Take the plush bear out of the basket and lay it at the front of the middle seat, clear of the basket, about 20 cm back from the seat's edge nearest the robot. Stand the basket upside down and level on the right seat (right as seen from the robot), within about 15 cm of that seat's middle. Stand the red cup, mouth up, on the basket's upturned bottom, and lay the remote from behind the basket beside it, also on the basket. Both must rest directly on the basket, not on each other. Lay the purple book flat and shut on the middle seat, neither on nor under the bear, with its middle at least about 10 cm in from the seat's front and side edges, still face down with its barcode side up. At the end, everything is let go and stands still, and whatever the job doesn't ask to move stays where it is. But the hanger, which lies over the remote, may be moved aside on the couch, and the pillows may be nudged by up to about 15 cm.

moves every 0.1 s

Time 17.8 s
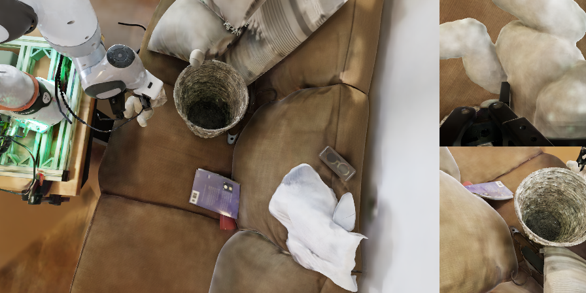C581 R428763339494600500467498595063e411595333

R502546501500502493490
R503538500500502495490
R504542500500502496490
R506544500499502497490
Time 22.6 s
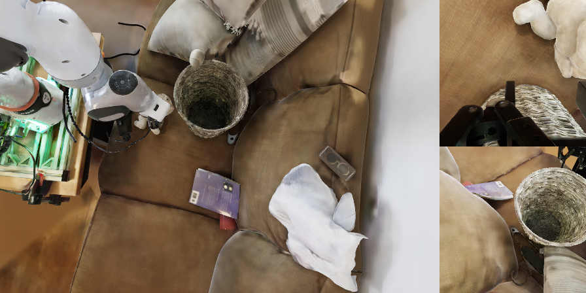C581 R441759320503600503472498596055e410593318

R532442452501498497500
R536445454501499495500
R540453460501499494500
R541461466501500494500
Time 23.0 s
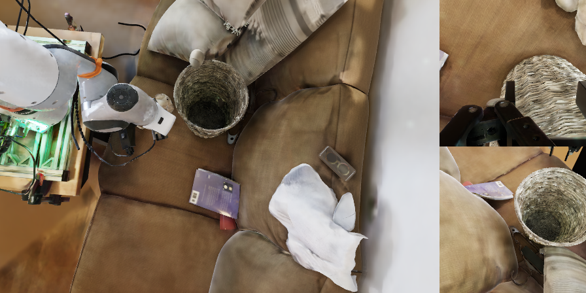C581 R451744308509599506474497596055e395584303

R539470473501500494500
R542475480502501493500
R546478484503501492500
R549479485503502492500
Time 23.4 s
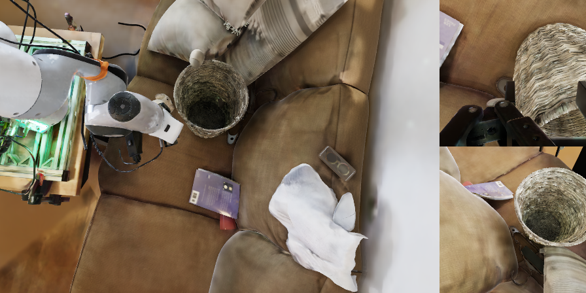C581 R462737304518598508476496597055e390583298

R552482486504502491500
R554484488505502491500
R556486489506502490500
R544491491505502492500
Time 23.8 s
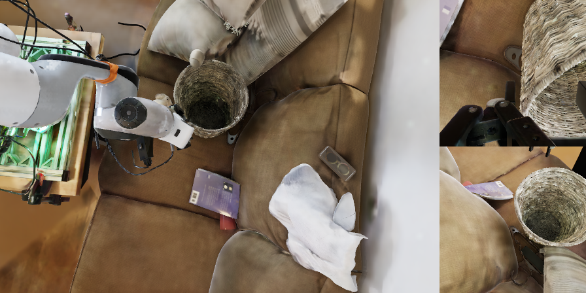C581 R475732301526596511479494598055e390584294

R546497495505502491500
R548501499506502490500
R550503502506503489500
R547508505506503490500
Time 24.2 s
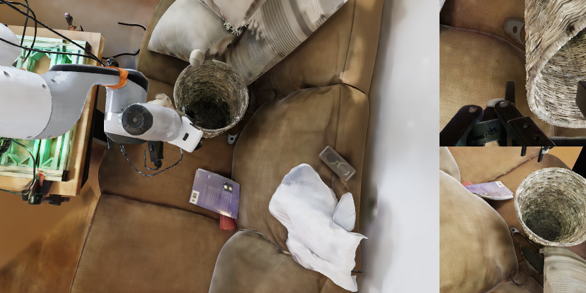C581 R485731302534593515482491598055e393588289

R541512507505502491500
R534514506503502493500
R529513504502502494500
R525511501501501495500
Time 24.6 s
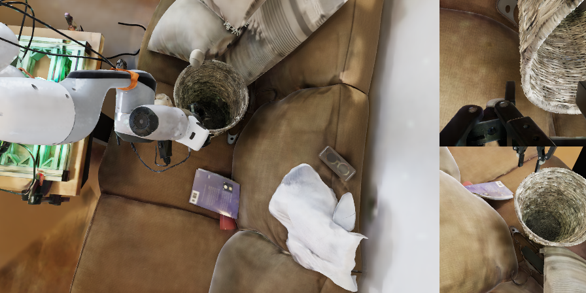C581 R492735306540590518483488598055e399594286

R521507498501501496500
R519506496500501497500
R518505495500501497500
R518505496500501497500
